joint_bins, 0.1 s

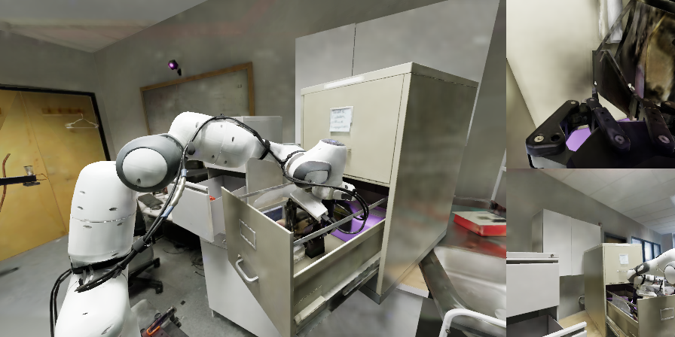R joints -23 14 -15 -98 17 116 -11, 549 -355 240, 18 12 -98, 53 83 20, 42. Camera -86 -492 638, 81 53 -24, 54 -84 -5

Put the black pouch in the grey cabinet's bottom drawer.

128 127 128 124 128 133 128 121
